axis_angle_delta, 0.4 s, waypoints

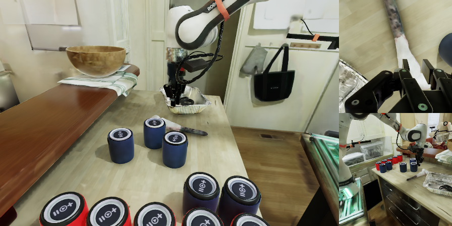R 653 -17 135, -4 5 -100, 16 99 4, 22. Camera 372 624 440, 38 -80 -45, -89 -45 4

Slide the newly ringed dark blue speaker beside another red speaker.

position: -2.0 2.3 1.9; rotation: 0.14 0.12 -0.98 22.0; gripper: 2.2
